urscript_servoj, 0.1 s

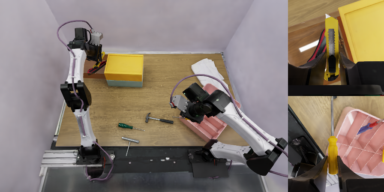R joints 40 64 69 -79 0 -29, 146 -199 195, 20 19 -96, 92 -37 12, 17. L joints 5 130 135 -57 19 19, 551 309 184, 60 -28 -75, -37 -93 4, 22. Camera -165 43 961, 50 -1 -87, -1 -100 0
servoj([0.7026, 1.1131, 1.2108, -1.3861, -0.0075, -0.5006]) # right
rq_move(204) # right
servoj([0.0834, 2.2757, 2.3572, -0.9948, 0.3318, 0.3314]) # left
rq_move(188) # left

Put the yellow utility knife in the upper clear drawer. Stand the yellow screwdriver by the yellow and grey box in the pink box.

servoj([0.5837, 1.0420, 1.2523, -1.5281, 0.0776, -0.5543]) # right
rq_move(255) # right
servoj([0.0820, 2.2382, 2.3487, -0.9542, 0.3275, 0.3310]) # left
rq_move(255) # left
